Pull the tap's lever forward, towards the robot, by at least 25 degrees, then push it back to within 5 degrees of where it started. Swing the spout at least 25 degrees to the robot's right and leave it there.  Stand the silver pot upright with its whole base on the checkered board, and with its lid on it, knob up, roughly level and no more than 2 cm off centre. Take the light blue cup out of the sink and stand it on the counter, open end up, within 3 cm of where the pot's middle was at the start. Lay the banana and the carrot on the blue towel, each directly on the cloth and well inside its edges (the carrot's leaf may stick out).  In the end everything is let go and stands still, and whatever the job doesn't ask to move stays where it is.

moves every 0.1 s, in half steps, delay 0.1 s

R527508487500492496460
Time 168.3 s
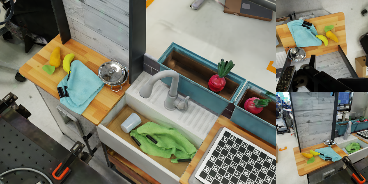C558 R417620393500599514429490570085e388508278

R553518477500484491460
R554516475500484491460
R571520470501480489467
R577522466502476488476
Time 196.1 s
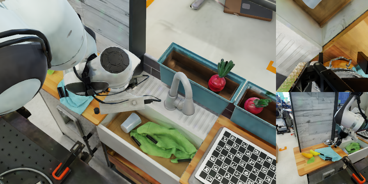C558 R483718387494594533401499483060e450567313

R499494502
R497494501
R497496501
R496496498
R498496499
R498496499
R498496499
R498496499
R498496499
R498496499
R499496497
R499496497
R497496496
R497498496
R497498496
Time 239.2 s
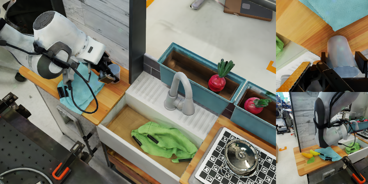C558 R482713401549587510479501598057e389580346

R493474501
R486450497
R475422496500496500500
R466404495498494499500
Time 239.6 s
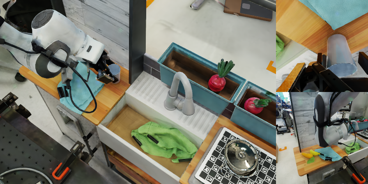C558 R481710401548587511479499598064e389577346

R456412497493480501486
R448430495487466502486
R446456494484454505489
R450476496483448507500
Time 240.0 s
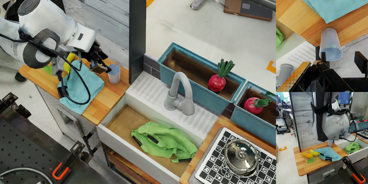C558 R475699402546588513471502596051e386566343

R456486501483446507500
R461490504485446508500
R464492508486446506500
R463492510486444506500
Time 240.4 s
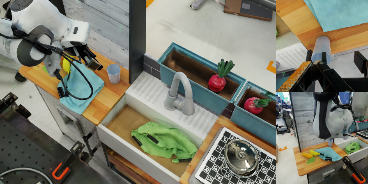C558 R466698402538591515447508585051e391557341

R463494510486444506500
R463494510486444506500
R464496508485446508500
R465498506483446507500
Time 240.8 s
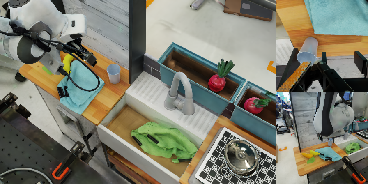C558 R459697405530594519426511566051e397552338

R463502505482446508500
R464504503480446507500
R464504503480446507500
R465506506480446507500
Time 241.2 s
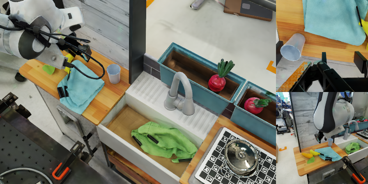C558 R453696407522596519412511546051e402549335

R467506510480448507500
R468508512480448507500
R472510514480448507500
R472512514480448507500
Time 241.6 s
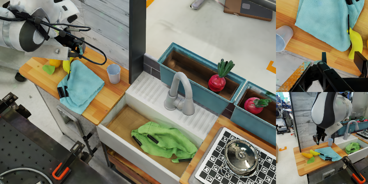C558 R445695409513598515402510517051e407546332

R474514515480448507500
R474514515480450507500
R484516512486462506500
R488518509486468506500
